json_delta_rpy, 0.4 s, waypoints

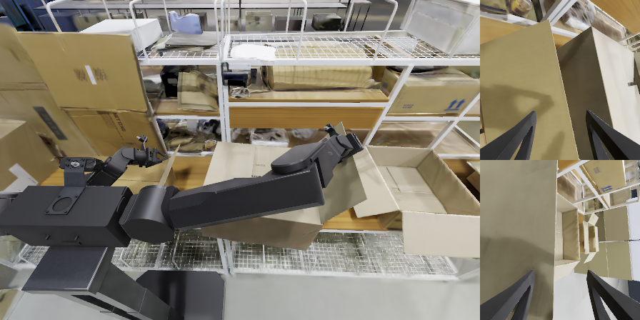R 325 -845 473, 46 -74 -50, -6 -59 81, 57. L 416 -43 323, 47 -66 -58, -23 -73 64, 54. Camera -268 -427 1014, 70 2 -71, 2 -100 -1

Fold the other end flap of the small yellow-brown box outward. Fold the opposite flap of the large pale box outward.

{"right": {"position": {"x": -7.5, "y": -8.4, "z": -15.6}, "rotation": {"roll": -0.6, "pitch": -0.5, "yaw": -0.4}}, "left": {"position": {"x": -0.1, "y": 5.1, "z": 2.1}, "rotation": {"roll": 0.0, "pitch": -0.4, "yaw": 0.2}, "grip": 0.55}}
